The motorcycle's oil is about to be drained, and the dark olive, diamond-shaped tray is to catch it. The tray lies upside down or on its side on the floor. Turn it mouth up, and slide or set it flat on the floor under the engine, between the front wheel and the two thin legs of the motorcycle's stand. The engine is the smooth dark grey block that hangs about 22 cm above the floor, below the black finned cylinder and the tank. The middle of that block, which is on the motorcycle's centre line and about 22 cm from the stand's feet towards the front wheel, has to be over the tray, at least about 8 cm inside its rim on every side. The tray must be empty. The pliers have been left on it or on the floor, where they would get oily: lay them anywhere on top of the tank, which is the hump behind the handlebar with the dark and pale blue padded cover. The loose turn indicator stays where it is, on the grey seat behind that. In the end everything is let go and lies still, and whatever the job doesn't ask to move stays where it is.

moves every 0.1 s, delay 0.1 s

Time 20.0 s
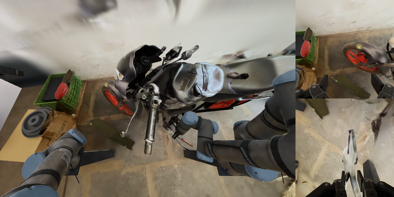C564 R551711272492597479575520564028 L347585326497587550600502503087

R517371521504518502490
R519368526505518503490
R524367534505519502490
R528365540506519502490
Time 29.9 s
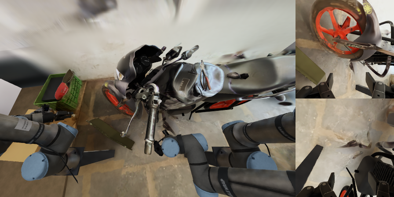C564 R534698264519596520447493584070 L334702313563569536568429518069

R468606440496450483500 L501577478499496485500
R468607440496450484500 L502577478499495485500
R467608441496450484500 L503578477499495486500
R466609442495450484500 L504579477499494486500
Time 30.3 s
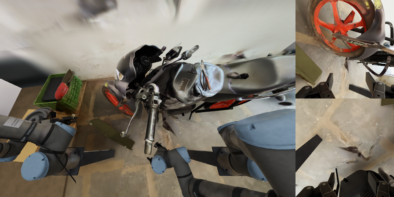C564 R526723250522594526417504555070 L334720307570561538557421521069

R466611444494450484500 L505581476500494486500
R465612446493450485500 L506582476500494486500
R464613450492450485500 L507584475500493487500
R462614454491450485500 L508585475500493487500
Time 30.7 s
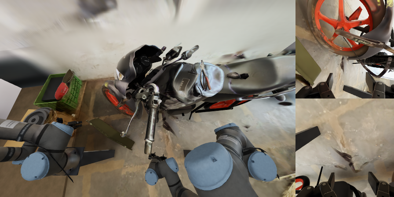C564 R518749236522592531403518517070 L335740302575552541547415524069

R460614460489451485500 L510587475500493488500
R458614466487452485500 L511587475500492488500
R456614473484453485500 L512588475500492488500
R455613479482454485500 L513588475500492489500
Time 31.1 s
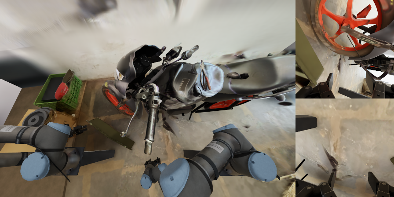C564 R508776226521592532408529475070 L337760296577544546536411526069

R455612485480454485500 L514588476500492489500
R454611490479455485500 L515588476500491490500
R456608495479456486500 L515587477500491490500
R457606498478457486500 L516585477500491490500
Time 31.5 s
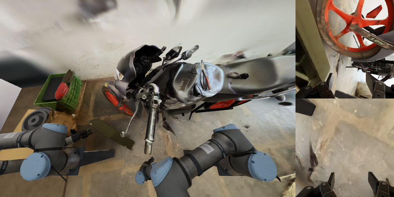C564 R496802221522594525429533438070 L340781290577537551526408529069

R462596500479461488500 L515578480500492491500
R466586501481465489500 L514571482499493492500
R475567502485473492500 L512555486499494494500
R482551502488479494500 L509542490500496496500
